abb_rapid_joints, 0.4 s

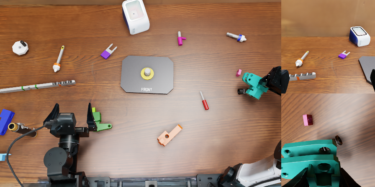R joints -34 103 81 -63 -19 -5, 327 -401 120, 26 21 -94, -44 -84 -31, 34. L joints 4 1 2 -6 4 0, 244 248 178, 100 -1 -10, -1 -100 -1, 98. Camera 49 44 896, 31 -1 -95, -2 -100 0
T_ROB_R: MoveAbsJ [-34.2,103.0,81.1,-63.3,-19.3,-4.9], vmax, fine, tool0;
T_ROB_R: g_MoveTo 34.0;
T_ROB_L: MoveAbsJ [3.9,1.4,1.7,-5.8,4.1,0.0], vmax, fine, tool0;
T_ROB_L: g_MoveTo 97.7;

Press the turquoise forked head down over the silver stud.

T_ROB_R: MoveAbsJ [-30.7,103.2,82.7,-52.8,-29.6,-9.1], vmax, fine, tool0;
T_ROB_R: g_MoveTo 0.0;
